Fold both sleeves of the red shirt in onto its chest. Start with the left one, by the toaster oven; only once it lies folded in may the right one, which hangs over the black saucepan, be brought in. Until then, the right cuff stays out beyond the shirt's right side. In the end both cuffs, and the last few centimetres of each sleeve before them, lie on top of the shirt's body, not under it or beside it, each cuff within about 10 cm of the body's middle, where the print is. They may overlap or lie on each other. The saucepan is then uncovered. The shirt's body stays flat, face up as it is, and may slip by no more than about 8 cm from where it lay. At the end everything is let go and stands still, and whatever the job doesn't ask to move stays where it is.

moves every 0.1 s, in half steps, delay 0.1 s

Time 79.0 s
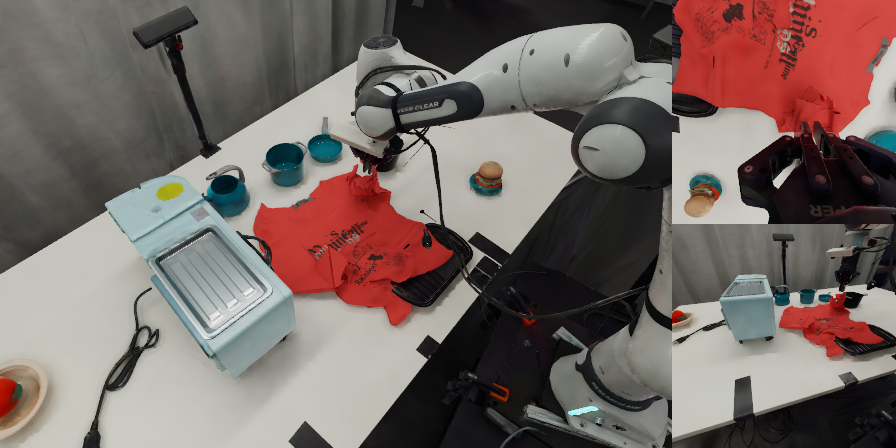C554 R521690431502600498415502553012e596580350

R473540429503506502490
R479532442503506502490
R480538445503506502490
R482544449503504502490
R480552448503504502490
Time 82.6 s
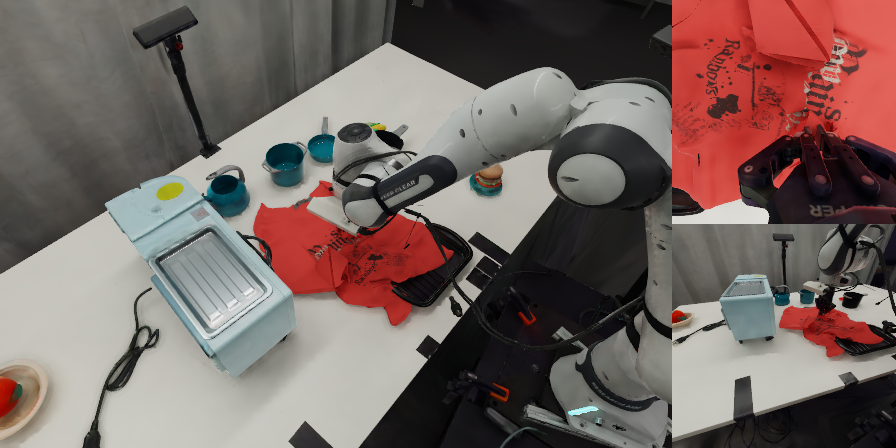C554 R509719402500600500416500555016e586584346

R500474500500500500540
R502448501500500500540
R503424499500500500540
R513392498498500499531
R521370497497500498519
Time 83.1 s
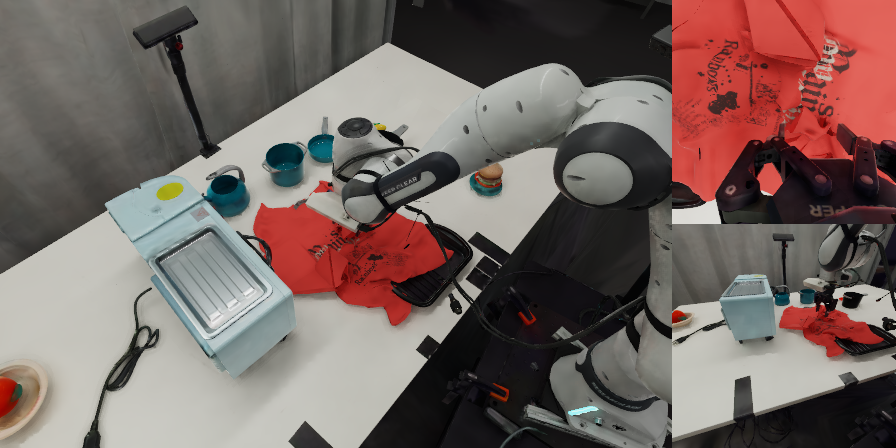C554 R508714403499600501416499555076e588581344

R532358494497500498506
R541356495
R553362495494498499500
R559368496494498499500
R548408494494498499500
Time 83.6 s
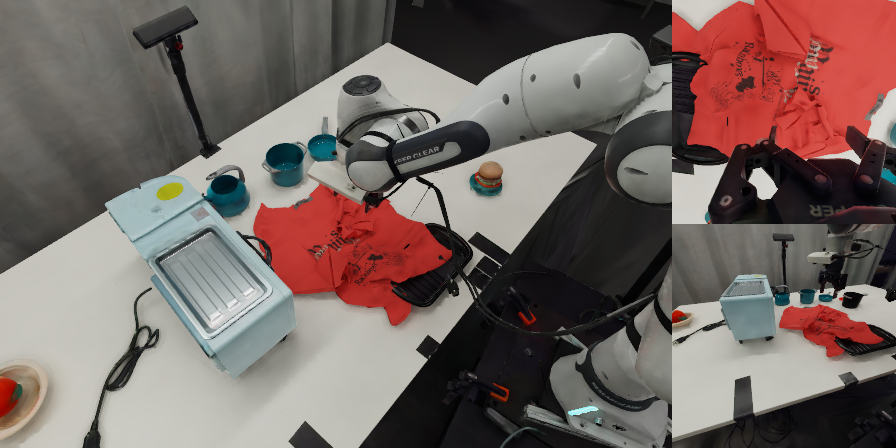C554 R511689405500600503417499556088e595572337

R534448491493496500500
R521480485493496500500
R514500485493496500500
R511502486493496500500
R507498488493496500500
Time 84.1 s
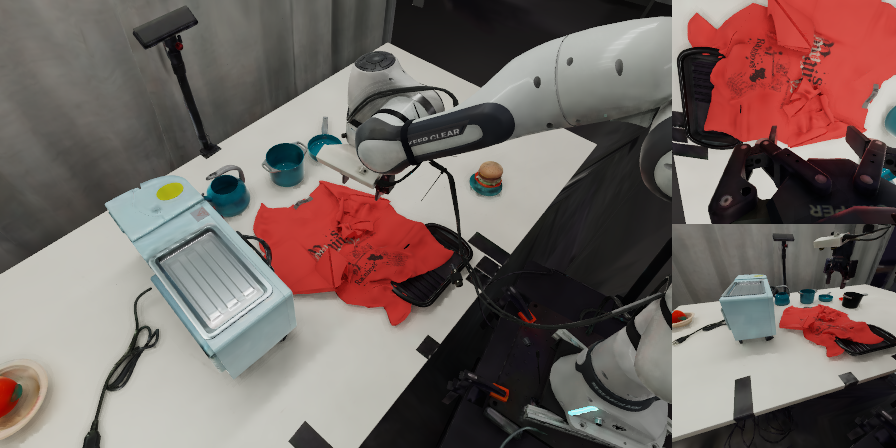C554 R515681406500600502417499556088e600567333

R506494494494498501500
R505492496
R502492497
R500492496
R499496494
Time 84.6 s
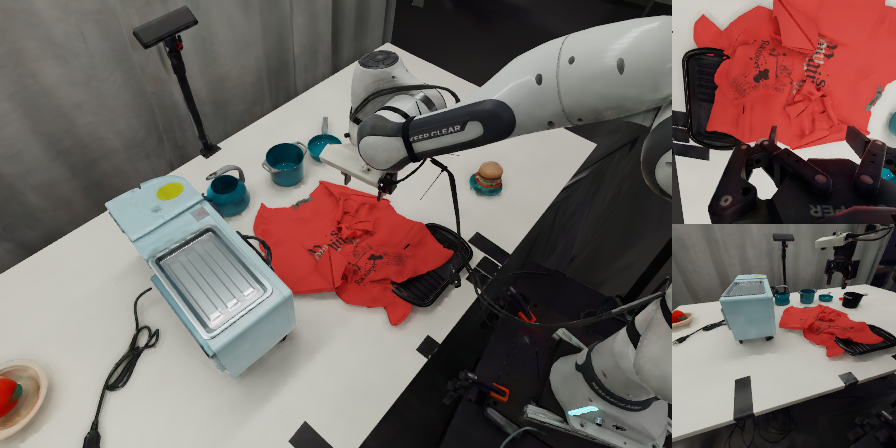C554 R516681405500600500417500555088e600567333

R498498496
hold
hold
hold
hold
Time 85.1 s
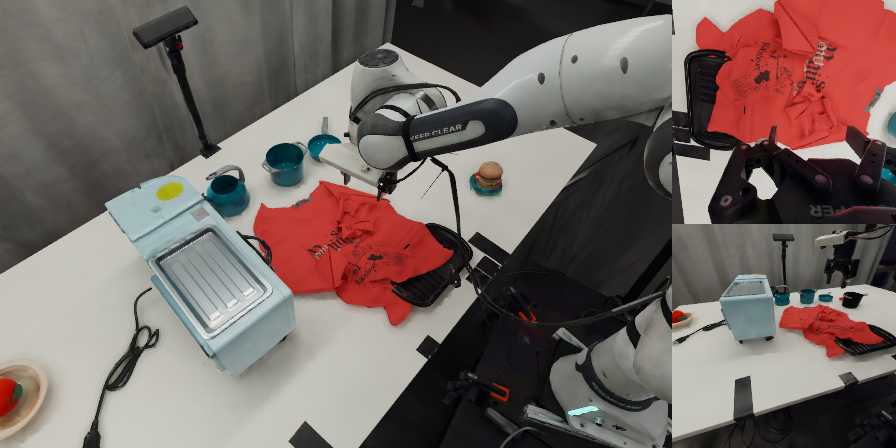C554 R516680404500600500417500555088e601567333

hold
hold
hold
hold
hold
